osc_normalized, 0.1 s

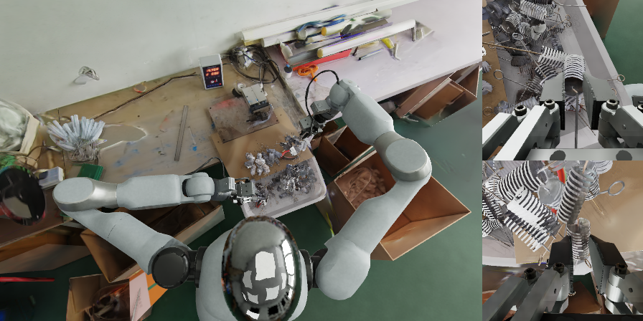R 559 -233 86, -12 28 -95, 93 37 -1, 17. L 264 -30 106, 8 -72 -68, -99 -11 0, 17. Camera 31 37 1090, 37 1 -93, 4 -100 1

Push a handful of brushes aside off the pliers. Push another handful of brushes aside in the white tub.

[0.000, 0.000, 0.000, 0.000, 0.000, 0.000, 1.00, 0.002, 0.000, -0.001, 0.000, 0.000, 0.000, 1.00]
